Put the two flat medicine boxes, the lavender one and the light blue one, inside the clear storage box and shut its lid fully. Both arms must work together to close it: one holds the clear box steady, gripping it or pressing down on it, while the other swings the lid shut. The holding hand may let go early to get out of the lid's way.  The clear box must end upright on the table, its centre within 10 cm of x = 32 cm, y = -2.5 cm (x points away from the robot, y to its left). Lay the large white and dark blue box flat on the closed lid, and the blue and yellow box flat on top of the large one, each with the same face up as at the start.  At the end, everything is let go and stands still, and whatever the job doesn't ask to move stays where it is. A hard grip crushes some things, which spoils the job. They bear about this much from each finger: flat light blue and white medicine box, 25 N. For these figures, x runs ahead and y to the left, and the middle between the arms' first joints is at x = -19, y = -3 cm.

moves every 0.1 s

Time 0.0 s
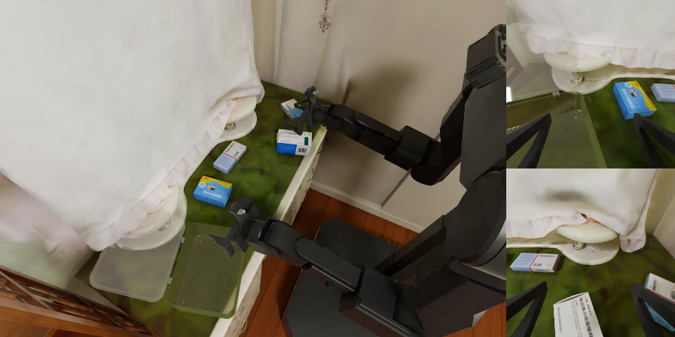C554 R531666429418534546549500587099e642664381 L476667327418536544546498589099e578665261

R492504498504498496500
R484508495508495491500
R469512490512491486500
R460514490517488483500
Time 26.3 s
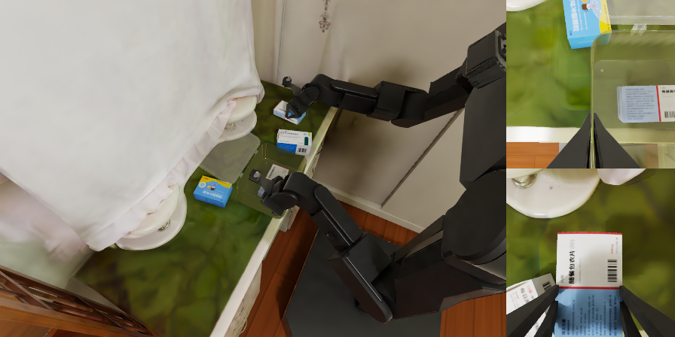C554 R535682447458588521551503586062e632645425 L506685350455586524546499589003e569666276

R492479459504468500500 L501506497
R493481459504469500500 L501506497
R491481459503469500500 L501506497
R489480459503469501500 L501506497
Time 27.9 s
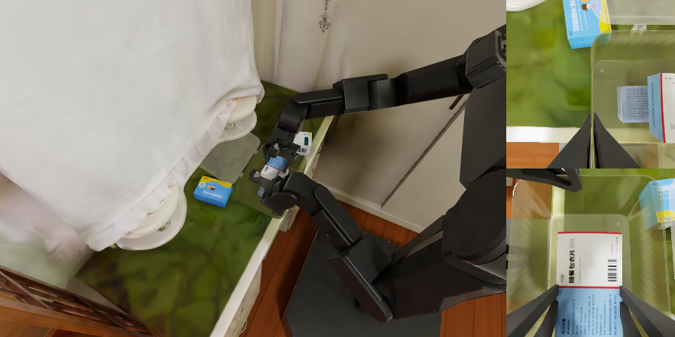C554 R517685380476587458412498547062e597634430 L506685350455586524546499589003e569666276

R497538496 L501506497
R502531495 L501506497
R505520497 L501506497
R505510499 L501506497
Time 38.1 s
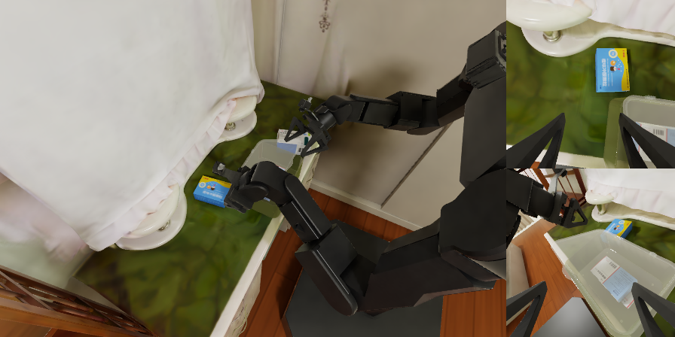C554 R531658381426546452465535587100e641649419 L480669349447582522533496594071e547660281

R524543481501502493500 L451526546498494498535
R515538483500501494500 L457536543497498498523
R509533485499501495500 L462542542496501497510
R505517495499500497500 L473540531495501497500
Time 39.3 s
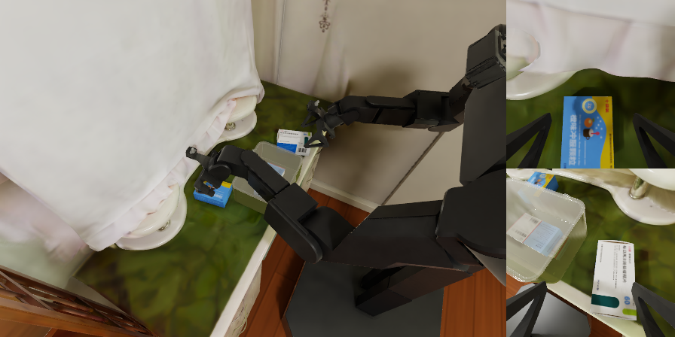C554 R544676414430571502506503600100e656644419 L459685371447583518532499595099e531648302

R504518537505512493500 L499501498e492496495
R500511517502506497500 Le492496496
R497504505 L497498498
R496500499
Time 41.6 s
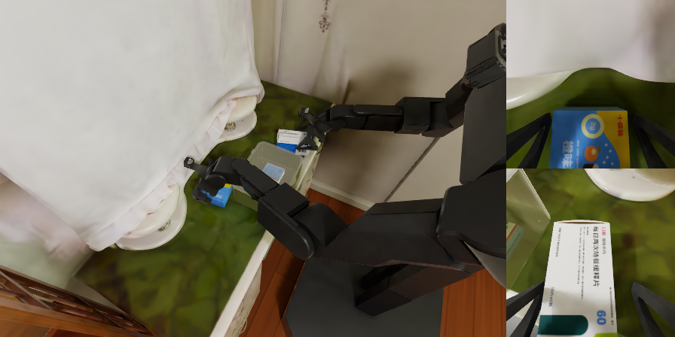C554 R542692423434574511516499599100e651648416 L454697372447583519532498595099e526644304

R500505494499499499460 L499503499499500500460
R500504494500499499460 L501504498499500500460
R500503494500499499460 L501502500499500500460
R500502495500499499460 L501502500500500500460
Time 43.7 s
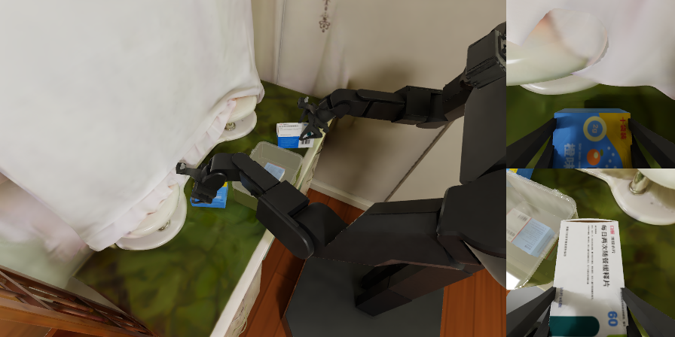C554 R538672415436576496497503600062e647644423 L452690361445583502504501600071e526645301

R474445486504475505490 L501485460503499502490
R473464474503472503490 L504483456502514501490e501516431
R474482469502472500490 L506474458500522505490e498511422
R473489472501472500490 L513466478501529506490
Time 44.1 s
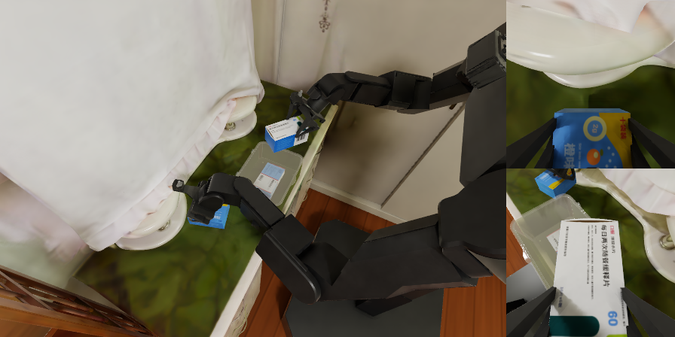C554 R529659401440575471455499589062e632638433 L455686344448585512523501597071e527649280

R471493472500473500490 L523461502504532504490
R468496467499473500490 L527462507503533504490
R469501464499472500490 L525466502502532504490
R469506466500473500490 L523470495500530504490
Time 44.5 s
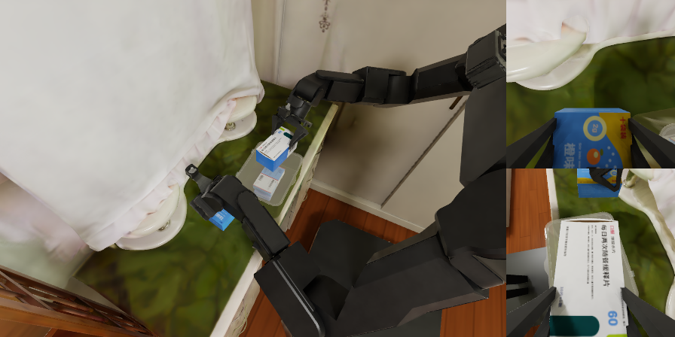C554 R519660386458575449421498561062e611634435 L465674347459583537565498576071e525646263

R474519477499480499490 L525473498500530503490
R479528484499487500490 L527474502501531502490
R490530498500496498490 L525474502501531503490
R496522504 L522474501500530503490
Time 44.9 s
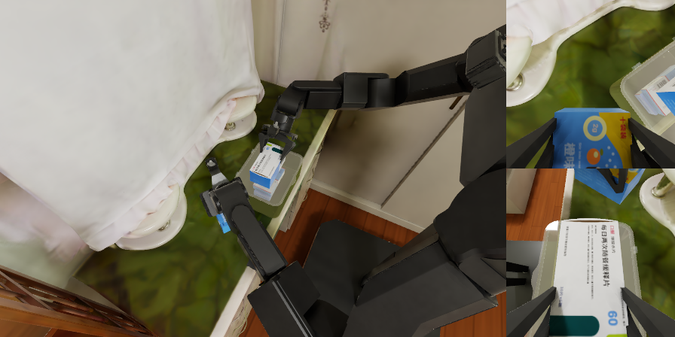C554 R513668379469575442411499546062e598634431 L476669347478584550589497545071e522640252

R499510506 L519471502501530504490
R499503504 L519472503501530504490
R499502503 L520478501500530503490
R499502503 L519481501500529502490
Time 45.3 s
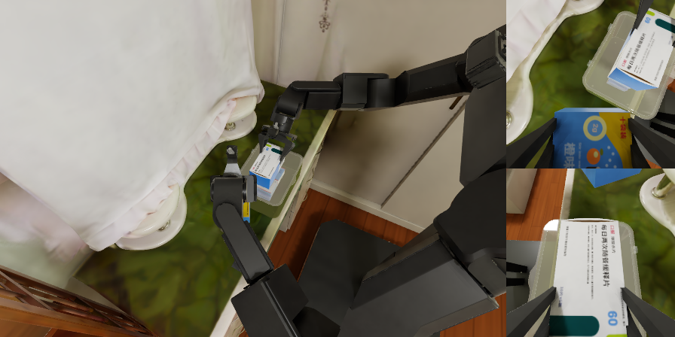C554 R512669379468574441411498545062e598634431 L489659348504582557600498495071e513630249

R499502503 L516484500499528501490
R499503503 L515486498498528501490
R500503503 L511489499499522502490
R500503503 L507491499499517502490
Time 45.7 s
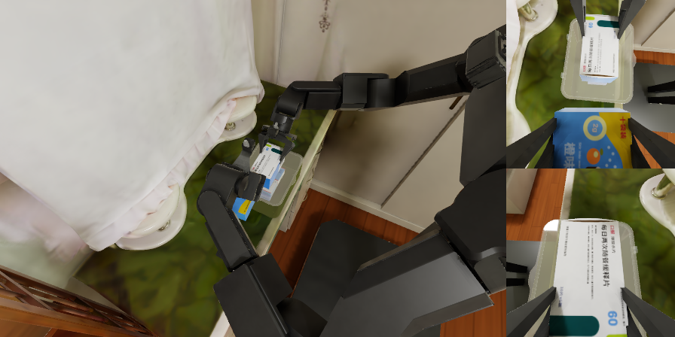C554 R512669379468574441411498545062e598634431 L495654349522582552592500461071e507623252

R499503502 L504496499499509500490e489483503
R499502502 L497498501e493488500
R499502502 L496499497
R500503502 L496500497
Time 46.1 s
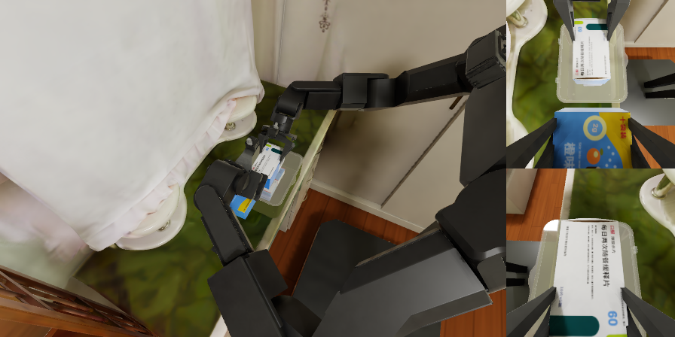C554 R512669379468574441411498545062e598634431 L497653349527582550588499453071e504619253

R500502502 L497500497
R500503503 L497500498
R500503502 L498500498
R500502502
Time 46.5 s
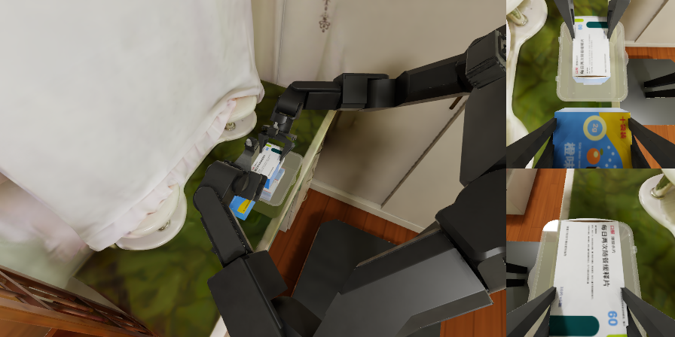C554 R512669379468574441411498546062e598634430 L497653348527582550589499454071e504619253

R500503502
R500502502
R500503502
R500502502
R500502502
R500502502500501500525
R500502502500501500525
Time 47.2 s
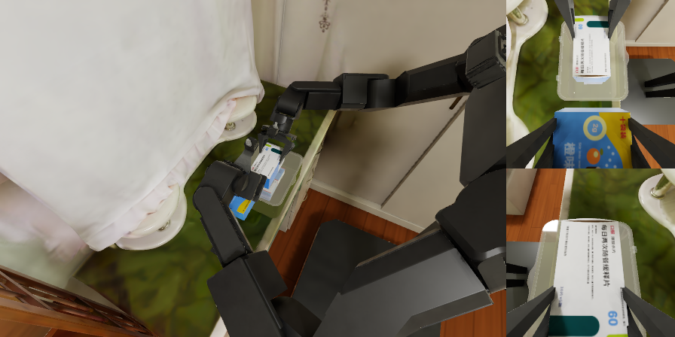C554 R512670379468574441411498546073e598634430 L497653348527583550589499454071e504619253

R501502502500501500522
R500497500
R498495501
R499496501
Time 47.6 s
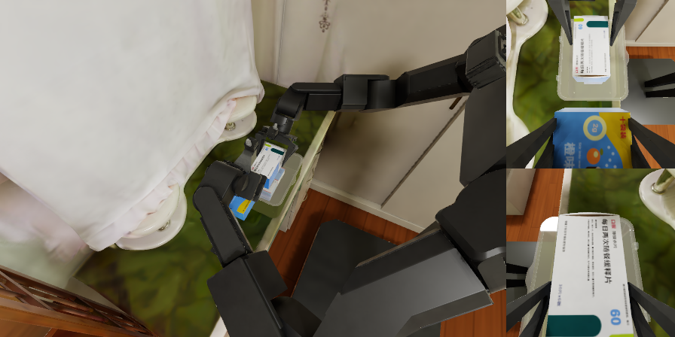C554 R512671380468574441412499547085e598635430 L497653348527583550589499454071e504619253

R499497501
R499485501 L505498509
R499472501 L510496519
R505463508500502502500 L522492537
R509462520502504502500 L534488554503504500490
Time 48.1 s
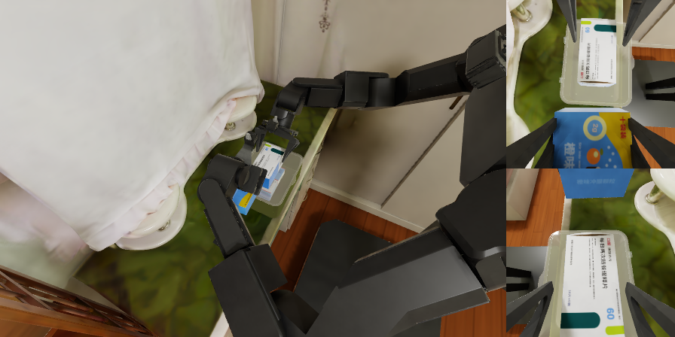C554 R512663378467573440413500549085e598634431 L497653352524584548591498458071e504619256

R525477546503511501500 L542487564503505500490e491502551
R533486563502517501500 L541488563502504500490e492498553
R542498569501520500500 L536496556501504501490
R545509564501519498500 L537503555502504499490
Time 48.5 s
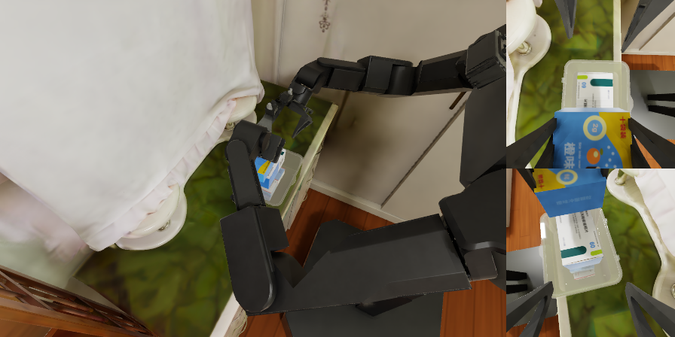C554 R524657402453574451427499568085e619628441 L511650377524584549589501455071e501621276

R534507548501514499500 L529517539501503498490
R525504539502511500500 L516526524
R513501520501505500500 L506527508499499497490e505507507
R508502509 L504526501498499497490e504507502
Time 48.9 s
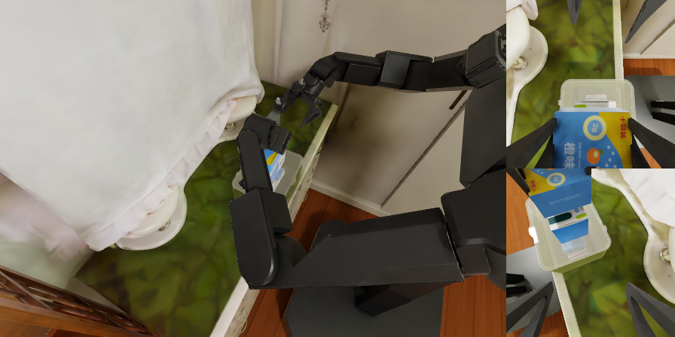C554 R531658413448574458436499577085e632626443 L515655386524583551589502454071e503623285

R503500503 L505518499
R503501503 L505510500
R503501503 L506506501
R502500503 L506505500
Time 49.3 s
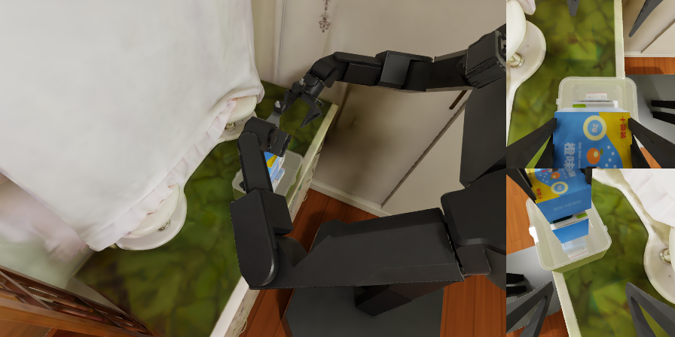C554 R532658413448574458436499577085e632626443 L515657386524583550589502455071e503624285

R502501504 L506505500
R502501503 L504505500
R502501501 L502502501
L502500501
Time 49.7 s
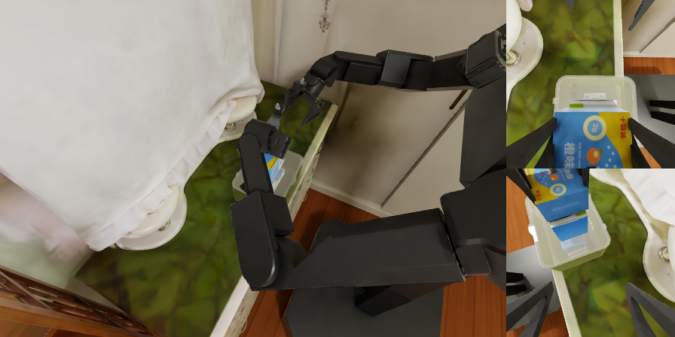C554 R532658414448575458436498577085e632625443 L515659386525583550589500455071e504624285

L502499501
L502500501
L502499501
L502499501
L502499501
L502499501
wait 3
L500499500500500500525
L500499500500500500525
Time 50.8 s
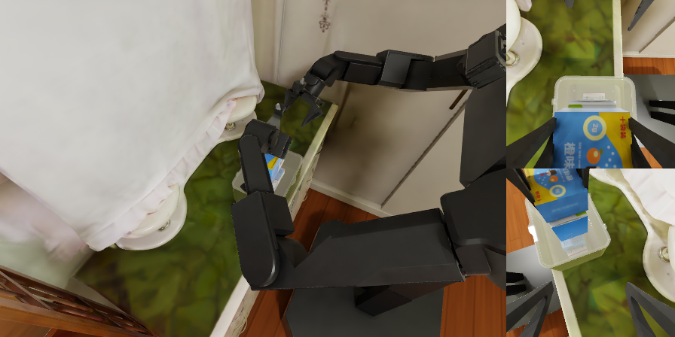C554 R532658414448575458436498577085e632625443 L516659386525583550589500455080e504625285

L500499501500500500522
L501499501500500500505
hold
hold
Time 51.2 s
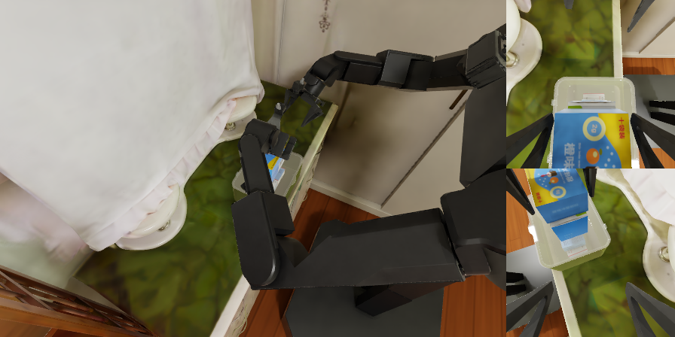C554 R532658414448575458436498577085e632625443 L516659386525583550589500454093e504625285

hold
L500490499
L500480499
L497470495501499501500
L493466491501496501500
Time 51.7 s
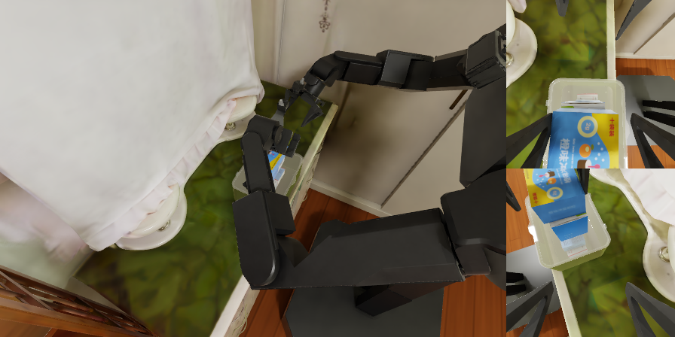C554 R532658414448575458436498577085e632625443 L519654385528583548589496455093e503624284

L482468476502489503500
L475478459502483503500e494490449
L473492446501481503500e499494436
L479504443499481502500
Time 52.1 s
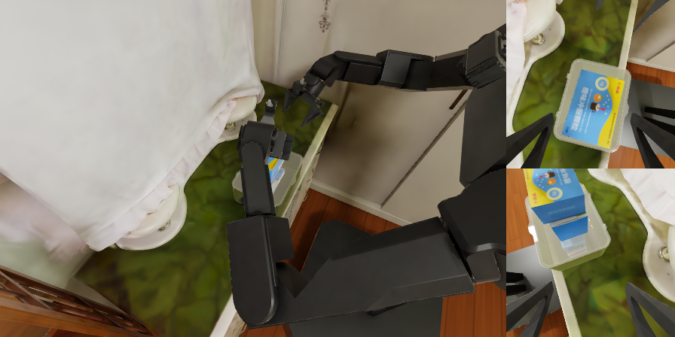C554 R532658414448575458436498577085e632625443 L510646374515583554597499475093e501621270

L489508458500485500500
L493505469501490501500
L492499485501494502500
L495499491e499494490
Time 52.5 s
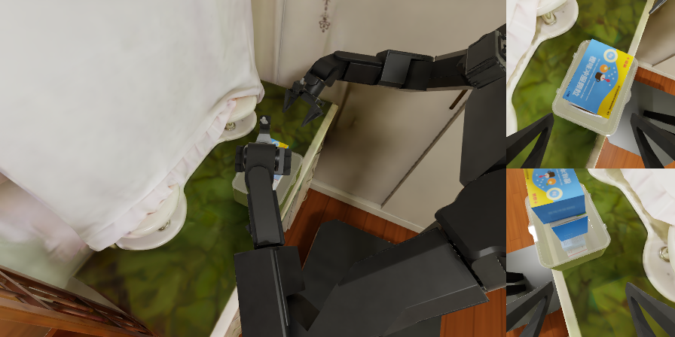C554 R532658414448575458436498577085e632625443 L507648362506582556600498491093e505623257

L497499497e497494496
L496499495
L497500496
L497500496
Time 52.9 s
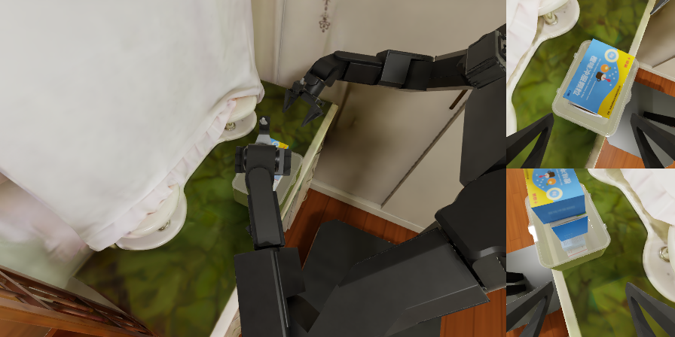C554 R532658414448575458436498577085e632625443 L507649361506582556600498492093e505623257

L497500497
L498499498
L498498500
L499498500
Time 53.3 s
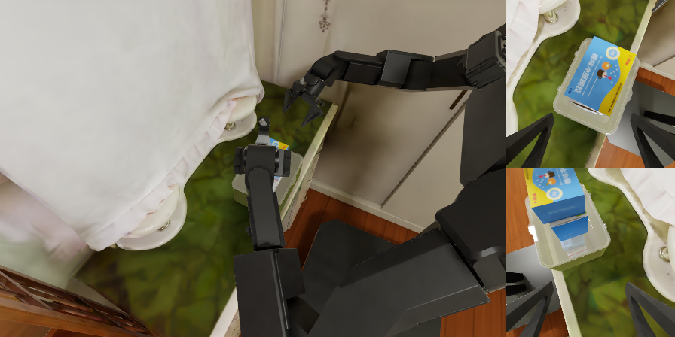C554 R532658414448575458436498577085e632625443 L506649361506583556600499492093e505622256

hold
hold
hold
hold
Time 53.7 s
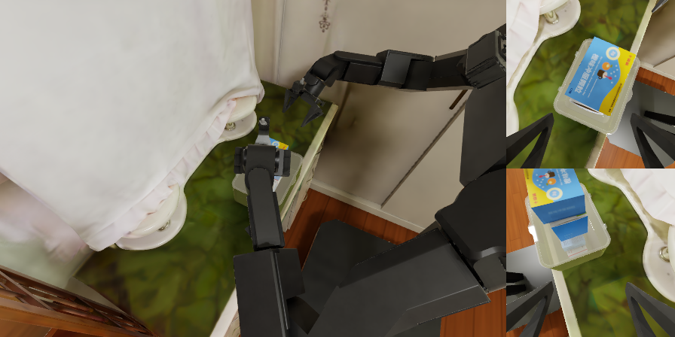C554 R532658414448575458436498577085e632625443 L506648361505583556600499492093e505622256

hold
hold
hold
hold
